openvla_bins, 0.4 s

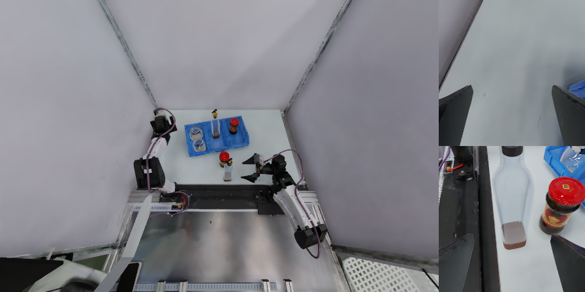R 142 139 836, -98 -5 20, 15 -84 51, 87. L -370 -130 996, -31 -47 83, 94 -29 18, 87. Camera 977, 0 -52 -86

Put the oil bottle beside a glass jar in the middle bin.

108 128 133 129 128 128 255 128 128 128 128 128 128 255
